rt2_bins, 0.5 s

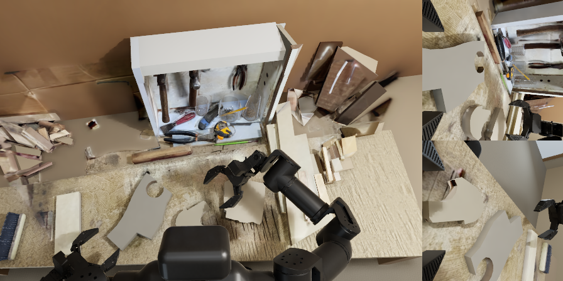R 339 -45 89, -41 70 -58, 86 50 0, 108. L 202 310 93, 72 -60 -34, -64 -77 0, 107. Camera -30 -35 1223, 48 -2 -88, -2 -100 1

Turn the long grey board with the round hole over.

1 128 128 128 128 128 128 1 128 128 128 128 128 128 0
